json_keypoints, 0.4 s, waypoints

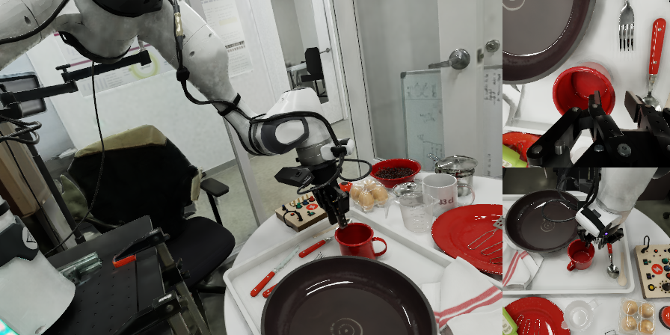R 612 73 105, -1 -18 -98, 3 98 -18, 37. Camera 240 -475 551, 31 88 -35, 87 -41 -27
{"arm": {"points": [613.6, 94.1, 222.9, 611.3, 44.7, 109.9, 612.9, 100.6, 99.7]}}

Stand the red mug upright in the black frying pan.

{"arm": {"points": [622.9, 91.6, 194.2, 621.6, 43.2, 80.8, 623.1, 99.1, 71.1]}}
